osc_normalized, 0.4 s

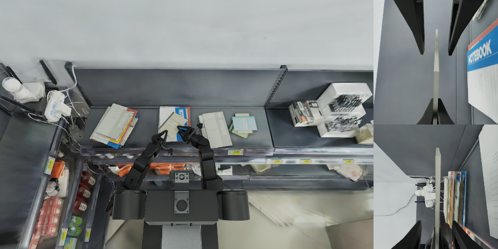R 461 16 129, 58 81 2, 1 2 -100, 33. L 439 90 129, 85 -52 0, 1 1 -100, 3. Camera -149 4 1238, 50 -3 -87, -1 -100 3

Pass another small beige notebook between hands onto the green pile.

[0.001, -0.006, -0.003, 0.000, 0.000, 0.000, 0.32, -0.001, -0.001, -0.001, 0.006, 0.009, 0.002, 1.00]
